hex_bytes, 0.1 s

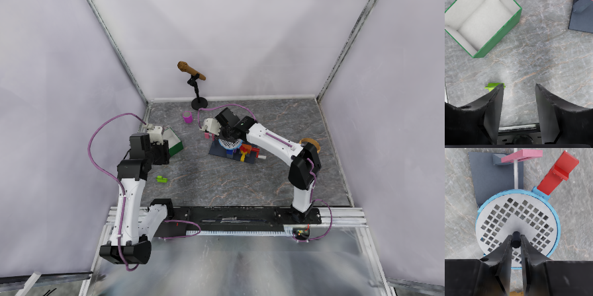R -6 783 513, -34 81 47, 27 -39 88, 11. L -291 735 393, 7 70 71, 99 1 -11, 39. Camera 971, -4 87 50, 100 5 0

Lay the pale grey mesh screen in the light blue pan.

7ED7FF822800800800FFF800800800800800800861
